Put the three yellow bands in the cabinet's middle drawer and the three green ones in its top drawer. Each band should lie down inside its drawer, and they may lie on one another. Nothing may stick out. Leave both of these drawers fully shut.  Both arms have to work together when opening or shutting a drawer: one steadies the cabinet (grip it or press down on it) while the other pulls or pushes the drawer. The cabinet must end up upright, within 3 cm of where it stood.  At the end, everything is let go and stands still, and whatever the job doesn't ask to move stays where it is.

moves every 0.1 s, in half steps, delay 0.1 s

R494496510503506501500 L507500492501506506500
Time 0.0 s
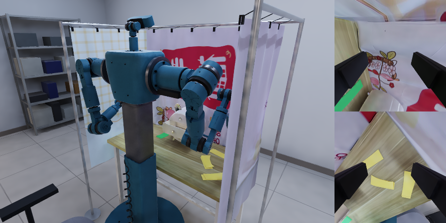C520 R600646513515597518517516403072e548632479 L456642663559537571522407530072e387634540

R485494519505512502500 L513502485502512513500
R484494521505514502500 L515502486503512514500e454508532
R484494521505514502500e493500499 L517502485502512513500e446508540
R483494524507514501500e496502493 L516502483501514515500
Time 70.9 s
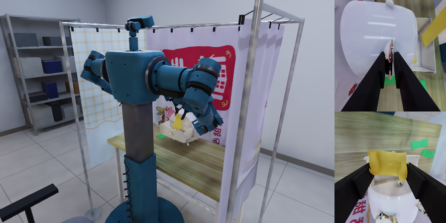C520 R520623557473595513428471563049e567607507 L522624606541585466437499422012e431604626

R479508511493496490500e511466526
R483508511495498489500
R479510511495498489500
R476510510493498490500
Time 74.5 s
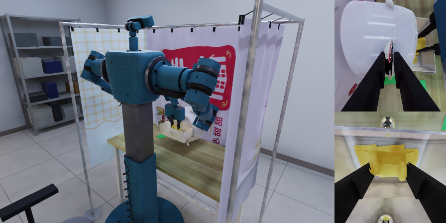C520 R515650574506599511422498563049e562598517 L522624606541585466437499422012e431604626

R499510498
R499510498
R499510498
R500506500497500499500
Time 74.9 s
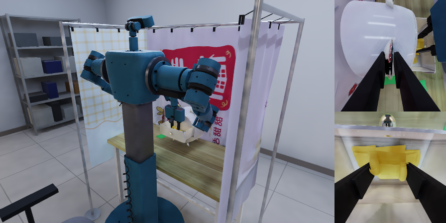C520 R515652574506599511423498563049e562598516 L522624606541585466437499422012e431604626

R500506500
R500506500
R500506500
R500506500
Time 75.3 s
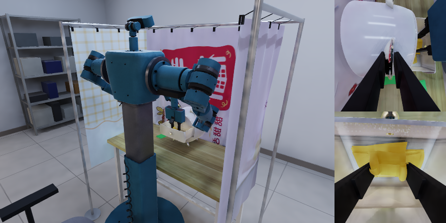C520 R516654573507599509423499564049e562599516 L522624606541585466437499422012e431604626

R499504498
R500504500
R500506500
R500506500
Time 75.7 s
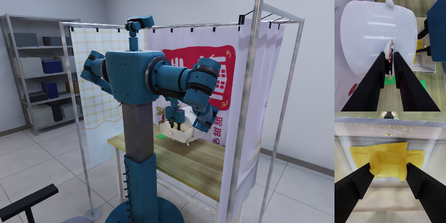C520 R516655573507599509423499563049e562599516 L522624606541585466437499422012e431604626

R500504500e506492504
R500504500498498501500e506492504
R502504499
R500504500
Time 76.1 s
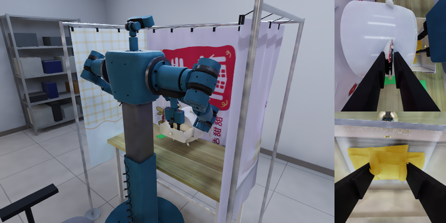C520 R515656573506599509422499563049e562598516 L522624606541585466437499422012e431604626

R500504500
R500504500
hold
hold
